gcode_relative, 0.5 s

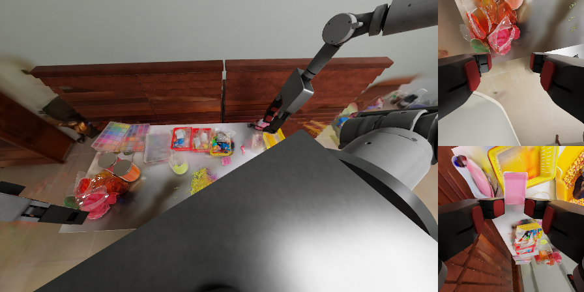R 424 -525 117, 11 26 -96, -74 67 10, 27. L 447 372 216, -1 2 -100, -71 -70 -1, 106. Base. Head -32 58. Camera 131 -31 726, 44 -28 -85, -53 -85 0

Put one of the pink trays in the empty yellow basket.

T1 G91 G1 X-60.9 Y-8.8 Z-11.3 A0.2 B-7.0 C17.4 S18.1
M100 (base) 0.0 0.0 -0.1
